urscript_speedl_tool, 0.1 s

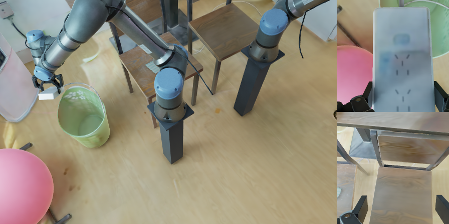R 289 724 1366, -27 89 37, 80 0 60, 88. L -643 1169 825, -3 92 -39, 99 7 8, 75. Camera 1289, -3 86 51, 100 4 0

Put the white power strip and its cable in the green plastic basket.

speedl(in_tool([0.000, 0.000, 0.000, 0.00, 0.00, 0.00]), a=5) # right
rq_move(0) # right
speedl(in_tool([0.011, 0.078, 0.118, -0.37, 0.15, -0.95]), a=5) # left
rq_move(155) # left
